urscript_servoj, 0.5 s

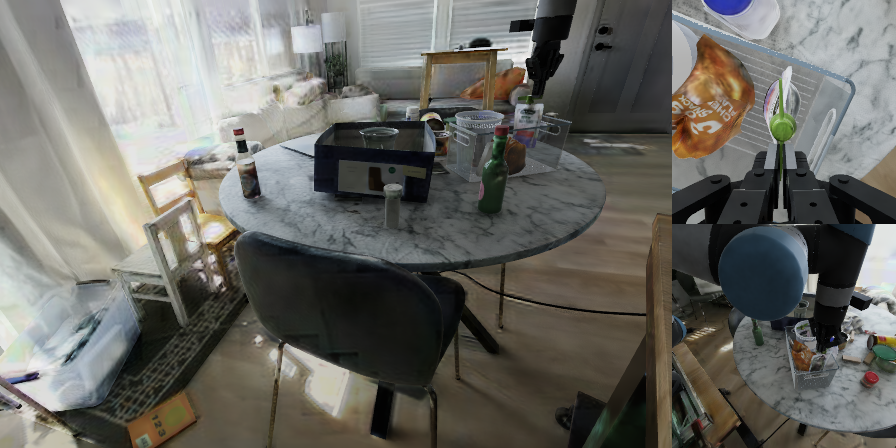R joints -236 -71 92 -111 -90 -37, 446 -423 198, 0 0 -100, -33 -94 0, 3. Camera 277 586 334, 58 -66 -49, -77 -63 -7
servoj([-4.1196, -1.2476, 1.6128, -1.9304, -1.5726, -0.6433])
rq_move(247)

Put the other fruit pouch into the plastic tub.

servoj([-4.0737, -1.3273, 1.4270, -1.6736, -1.5731, -0.5961])
rq_move(255)
